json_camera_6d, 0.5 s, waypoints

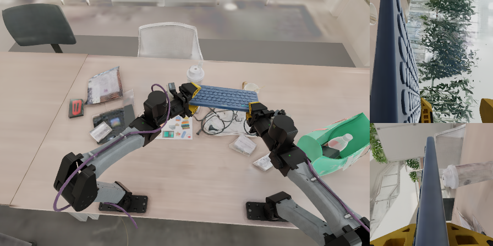R 252 -62 757, -24 -73 63, -5 66 75, 16. L 45 -103 743, 80 -48 35, -2 -61 -79, 69. Camera 912, 0 -53 -85
{"right": {"position": [0.252, -0.062, 0.757], "rotation": [0.969, -0.149, 0.196, -0.050, 0.662, 0.748], "gripper": 0.016}, "left": {"position": [0.045, -0.103, 0.743], "rotation": [-0.599, -0.629, 0.495, -0.017, -0.609, -0.793], "gripper": 0.069}}

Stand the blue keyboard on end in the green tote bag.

{"right": {"position": [0.255, -0.068, 0.751], "rotation": [0.975, -0.151, 0.165, -0.033, 0.634, 0.773], "gripper": 0.000}, "left": {"position": [-0.008, -0.061, 0.736], "rotation": [-0.611, -0.613, 0.501, 0.033, -0.653, -0.757], "gripper": 0.070}}
